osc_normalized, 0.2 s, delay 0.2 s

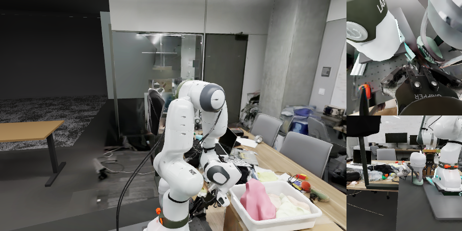R 111 95 261, -62 15 -77, 25 97 -1, 25. Camera -202 -659 1029, 26 92 -28, 96 -27 0

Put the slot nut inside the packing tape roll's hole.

[-0.004, -0.002, -0.035, 0.002, -0.003, 0.014, 0.41]
